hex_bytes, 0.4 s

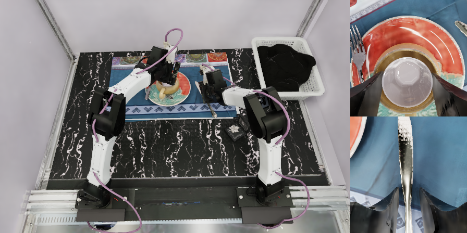R 123 960 659, -22 73 64, 94 -1 34, 26. L -56 882 720, 30 69 66, 91 0 -42, 63. Camera 982, -2 87 50, 100 3 0

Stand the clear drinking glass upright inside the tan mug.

7FF8047FF800800800B137EE800803800800800618
